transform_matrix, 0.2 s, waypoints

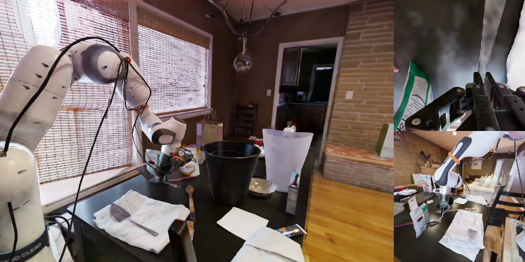R 547 178 91, -12 32 -94, -96 -28 3, 11. Camera 19 -610 556, 69 69 -21, 71 -71 1
matrix: 0.254 -0.960 -0.120 0.547 -0.904 -0.280 0.323 0.178 -0.344 0.027 -0.939 0.091; gripper: 0.011

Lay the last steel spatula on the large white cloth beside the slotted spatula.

matrix: 0.260 -0.958 -0.123 0.496 -0.901 -0.286 0.325 0.135 -0.346 0.027 -0.938 0.112; gripper: 0.000
